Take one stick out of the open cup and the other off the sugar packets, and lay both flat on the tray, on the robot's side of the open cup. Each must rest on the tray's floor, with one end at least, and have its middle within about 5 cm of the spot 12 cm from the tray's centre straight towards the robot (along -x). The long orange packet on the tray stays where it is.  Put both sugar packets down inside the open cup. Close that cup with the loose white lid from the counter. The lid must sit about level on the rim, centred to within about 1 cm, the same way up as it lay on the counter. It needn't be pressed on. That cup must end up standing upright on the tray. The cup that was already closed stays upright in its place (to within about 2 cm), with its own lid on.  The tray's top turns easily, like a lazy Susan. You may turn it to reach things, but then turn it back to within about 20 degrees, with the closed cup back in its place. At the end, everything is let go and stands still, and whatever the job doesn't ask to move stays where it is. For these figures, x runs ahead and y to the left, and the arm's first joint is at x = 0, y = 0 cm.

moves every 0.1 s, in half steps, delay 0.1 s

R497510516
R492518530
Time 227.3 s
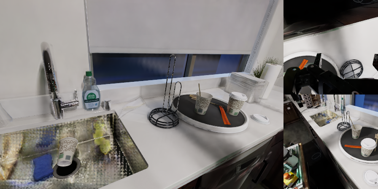C523 R608508341482598502404483477085e651462227

R485534563496510498500
R478548589492516496500
R472562616484532493460
R469568636476544491460
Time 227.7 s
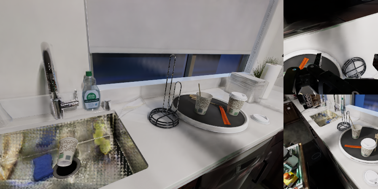C523 R606513348483599502403484481084e649458233

R465566650471554489462
R464564658468558492471
R460564662466558494480
R460562664466558498488
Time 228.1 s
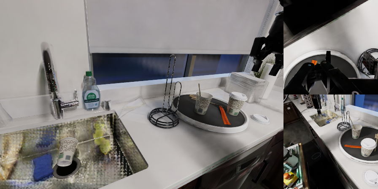C523 R602524366487599493401488508052e641449255

R458562666466560500500
R458562666466560502500
R458562664466560504500
R458560660464558506500
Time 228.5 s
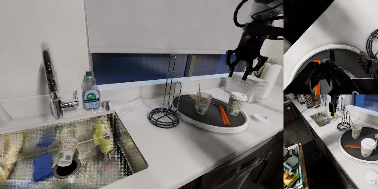C523 R597535388484597482408492538045e632449284

R460558658464558510500
R462556658465558512500
R465554650467554514500
R467550640471550513500
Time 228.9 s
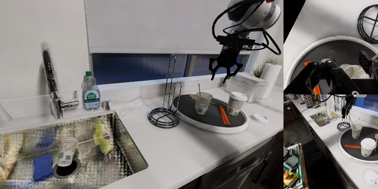C523 R592546409473593474423496564045e628458310

R469544606477538511500
R470536578482526509500
R470530540488516507500
R471526515492510504500
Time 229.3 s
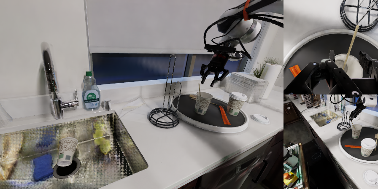C523 R588556423464588471436499577045e626470326

R478510503494506504500
R482498503
R486492505
R488490505
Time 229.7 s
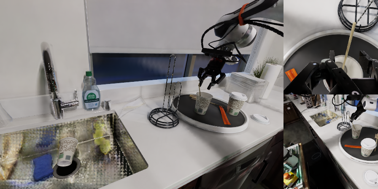C523 R587559424462587469437500578045e626472329

R488490505
R488490505
R490490504
R492494502
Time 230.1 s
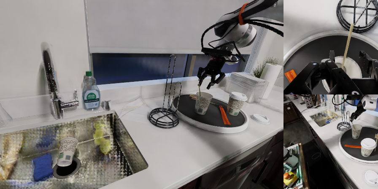C523 R586559424461587469438500579045e626472329

R496496502
hold
hold
hold
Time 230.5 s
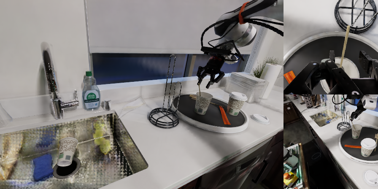C523 R585558424461587470439500579045e626472329

hold
hold
hold
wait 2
R490512493
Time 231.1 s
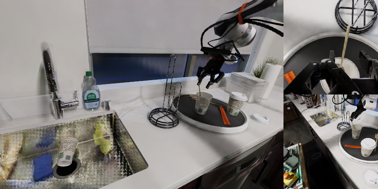C523 R585558424461587469439500579045e625473329

R479526485500498500500
R473540481
R471550477
R479542485504500498460
R489528489504502500460
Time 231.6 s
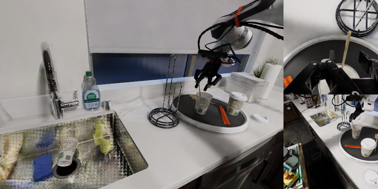C523 R581562422461586467438502578044e624473330

R498514494504502500460
R502506496504502500466
R504504496504502500475
R504504496504502500484
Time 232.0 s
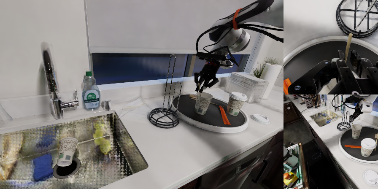C523 R580565422461586467438502578011e624474330

R502502494504502500493
R504502494504500500495
R504502494504500500495
R504502494502498500495
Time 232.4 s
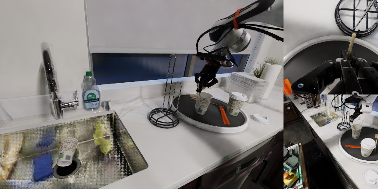C523 R580565422461587469439501579005e624473329

R504502496
R504500498
R502500498
hold
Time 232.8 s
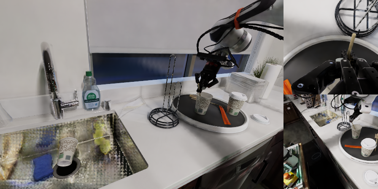C523 R580565421461587470439500579005e624472328

hold
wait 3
R496480496
R490462491
R477418481
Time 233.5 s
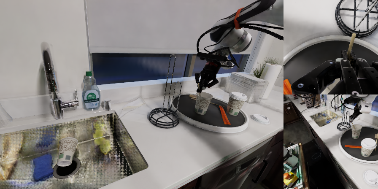C523 R580565421461587470438500579005e624471327

R467378474
R460356470
R458352470
R469380476500504496495
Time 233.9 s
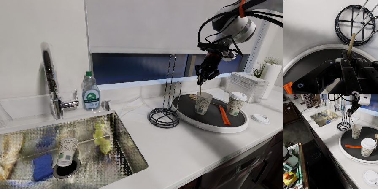C523 R576550418460586469437499577005e624467323

R477408481500504494495
R505450488507504488495
R530480491515502479495
R562516489529502471495
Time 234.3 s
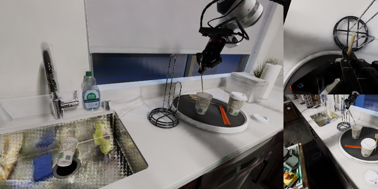C523 R574537415462588472437498577005e624463317

R585542484542500464495
R597572473552496463495
R602592461558492463495
R600610451560486467495
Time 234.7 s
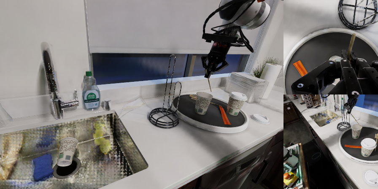C523 R585545416479597490435493576005e625457308

R595622445561484471495
R584630452559480475495
R574632462559478475495
R555634481553478479495
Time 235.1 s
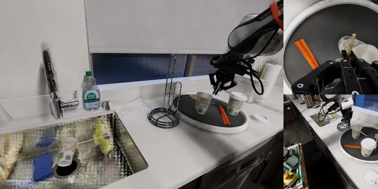C523 R599565412494598520427483566005e628452296

R536624500545484484495
R514594509532490492495
R501582518520496497495
R495578524512498499495
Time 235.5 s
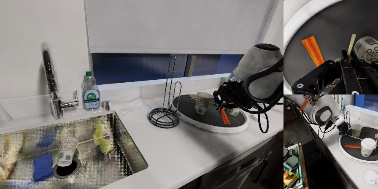C523 R607584408501592540419477554005e628453300

R491566526508502502495
R491558528506502502495
R494536532
R494516536
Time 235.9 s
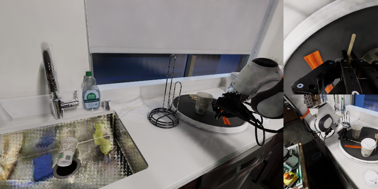C523 R606594407500591542418476552005e624457307

R496502536506502500495
R496494536506502500495
R498494532
R498494530
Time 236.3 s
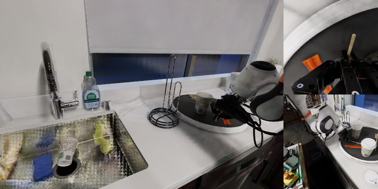C523 R606596408500591542418475552005e622458310

R497498526
R497500518
R499502510
R500502504
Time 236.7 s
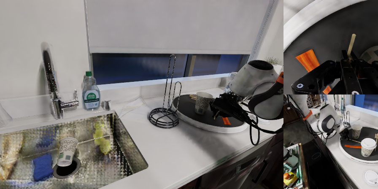C523 R606595411500590544419474552005e621459311

hold
hold
R500498496
R500498496
R500498496
R500498496
R500498496
R500498496
R500498496
R500498496
R500498496
R502498496
R502498496
R502498496
R500498496
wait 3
R500502498
R500510500
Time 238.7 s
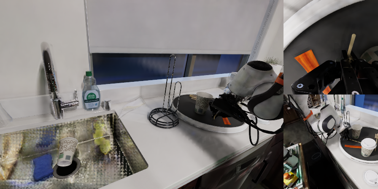C523 R606595412500590544419474552005e621459311

R500510500500500500514
R500510502500500500511
R500510502500500498511
R500508504
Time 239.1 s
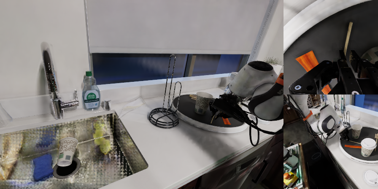C523 R606596411500590544419474552014e621459311

R500508504
R500510504
R500510506
R500510506
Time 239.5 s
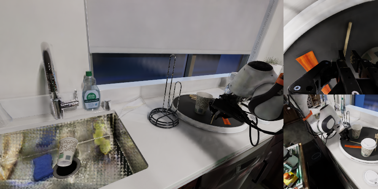C523 R606596411500590544419474552015e620459311

R500508506
R498504508
R498500508
R498480508
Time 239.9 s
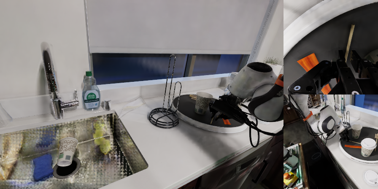C523 R606597411501590544419475553015e620460311

R498460506
R508448502500506502500
R520440495498510504500
R550438493496528508511
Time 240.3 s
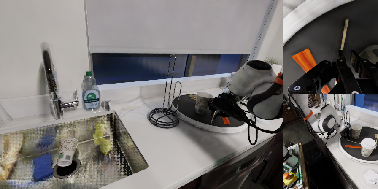C523 R605594413500589545419474553015e621459311

R576442492495542510511
R584450506489556513508
R581460520483568515500
R560470547477576515500
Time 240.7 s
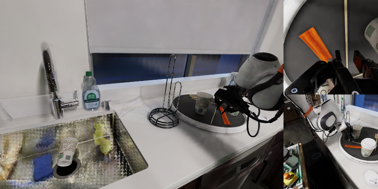C523 R616587416506590543434471569026e625457307

R542476574473580513500
R521488595471580515500
R508504612471580517500
R498524622471580519500
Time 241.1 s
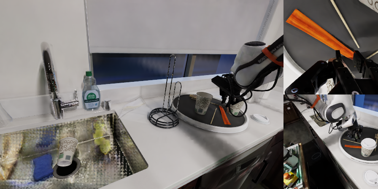C523 R625582426515595529469477592026e625459311

R494538628473580523500
R491544635475580525500
R489546637477580529500
R489544633480576531500
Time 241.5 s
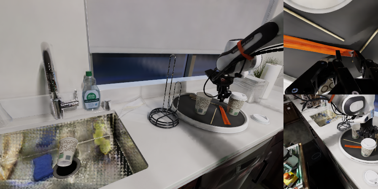C523 R627584443515598513511486598026e621471326

R486540627482570533500
R483542603485554529500
R480540583489540527500
R477546553493522520500
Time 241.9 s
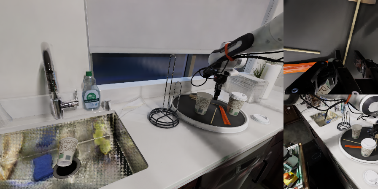C523 R628589459508600503544494589026e622489341

R475552529495512518500
R475538513495506516500
R474520505495502516500
R476504501497502516500
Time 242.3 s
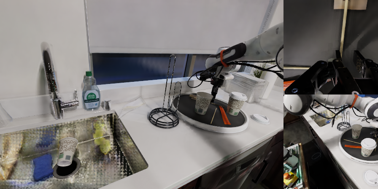C523 R628596464507600501550495586026e623500346

R478494499497502516500
R480492495495502516500
R480494493495502516500
R486496495497500514500
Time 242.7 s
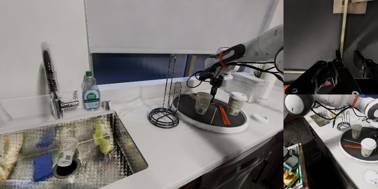C523 R627597465505600501551497586026e624502347

R492500496498498508500
R496500496
R496500496
R496500496
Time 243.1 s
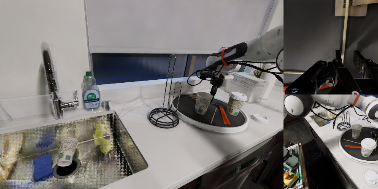C523 R626596464500600500552500586026e625502347

hold
hold
hold
hold
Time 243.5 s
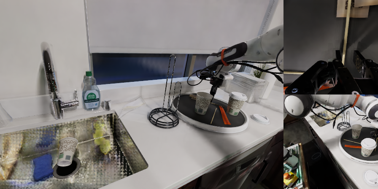C523 R625596464500600500551500586026e625502347

R502508498
R504518500500498500500
R504522500
R504524500
R504522502
R502520504
R502514506
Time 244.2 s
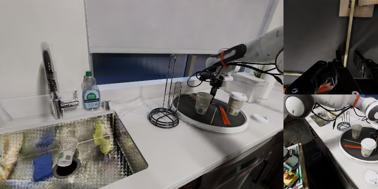C523 R625599463500600499550501587026e625503347

R502510506
R502508508502500500474
R502508508502500500474
R502508508502500500477
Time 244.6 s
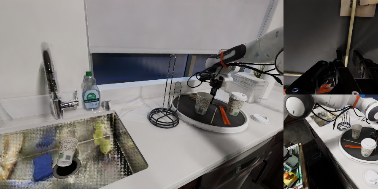C523 R625599463500600498550501587019e625503347

R502508508502500500486
R502508506502500500494
R502506506
R502506506
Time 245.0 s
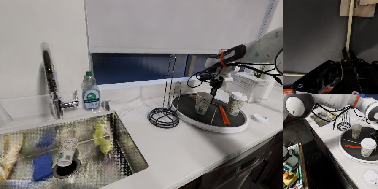C523 R625599463500600499550501587004e625503347

R502506506
R502506506
R502506506
R504506504
R504506504
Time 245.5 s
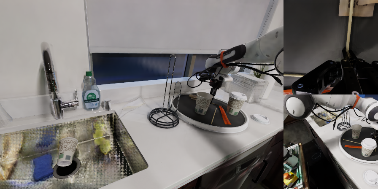C523 R625599464500600499550501587004e625503347

R504506502
R504506502
R504506502
R504506502
R506506502
R506506502
R506506500
R506506500
R506486500
R506466500
R506436496502492500496
R501406488504482502496
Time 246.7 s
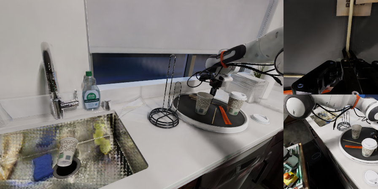C523 R625599465499600500550500587004e625503347

R496386468508462506496
R493372446512444509496
R490376422511430513496
R487384401509422518496
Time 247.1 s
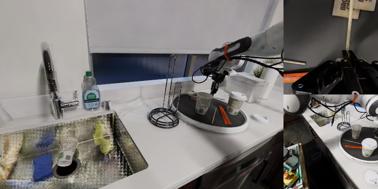C523 R626587467497600507532494595004e626496345

R484396387507418518496
R482406381507414518496
R478420377507414514496
R474430375507412512496
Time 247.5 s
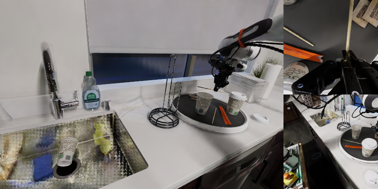C523 R626574459486599510492489599004e631481336

R470448371508412508496
R467460369508412506496
R467482365510414501496
R467498365514418499496
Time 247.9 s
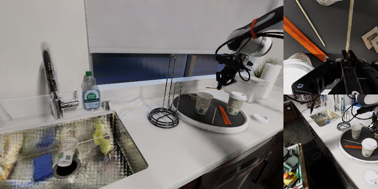C523 R623568448478597507451483585004e634471328

R474526371522434495496
R480546375526448493496
R490582384530468491496
R499606392530484491496
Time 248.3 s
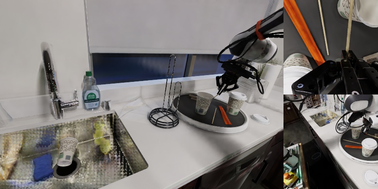C523 R619575438477597512426475563004e634465321

R503604410520494493496
R504592424512496493496
R501562446504496496496
R496544462
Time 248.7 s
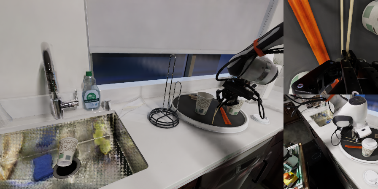C523 R620592430480595522423471557004e633464320

R495522472
R493506476
R493494476
R491488476
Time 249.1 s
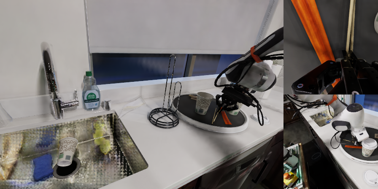C523 R621597429481596522423471557004e633466322

R491488476
R491488476
R495488478
R499488482
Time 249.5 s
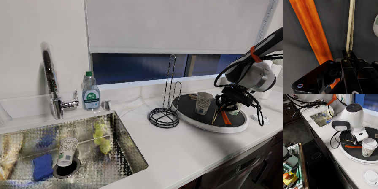C523 R620597428480596522422471556004e633465322

R501490488
R502494492
hold
hold
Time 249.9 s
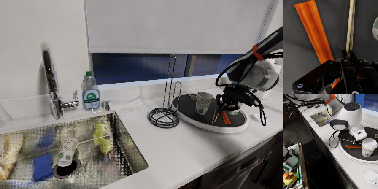C523 R620596426480596522422471556004e633464320

R498504502
R498504504
R498502504
R500502504
R500502504
R500502504
R500502504
R500502504
R500502504
R500502504
R500502504
R498502504
R498502504
R500504504
R500504502
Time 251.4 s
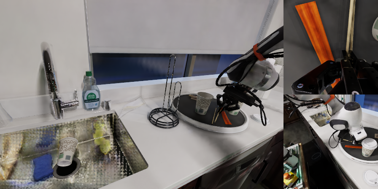C523 R620596425480596522422471556004e633464320

hold
hold
hold
hold
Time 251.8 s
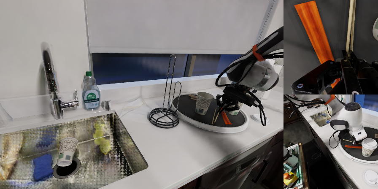C523 R620596426480596522422471556004e633464320

hold
R500504500
R500510500
R500510500500500500514
R500508502502500500512
R500506502502500500511
R500502504
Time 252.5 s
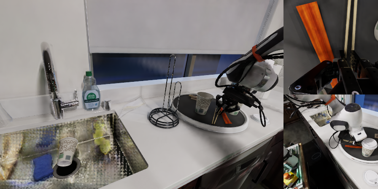C523 R620597425480596521422471556014e634464321

R500500504
R500500504
hold
hold
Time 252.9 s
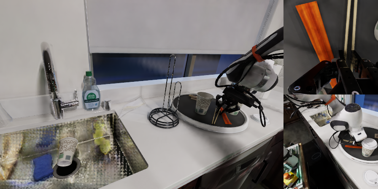C523 R620597426480596521422471556016e634464321

hold
hold
hold
R500482498
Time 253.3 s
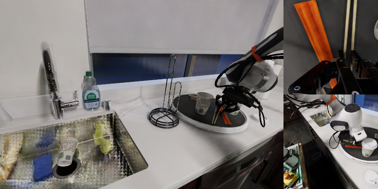C523 R620597426480595522422471556016e634465321

R500462498
R506450492498500496500
R513440483498500494500
R538448456491502482488
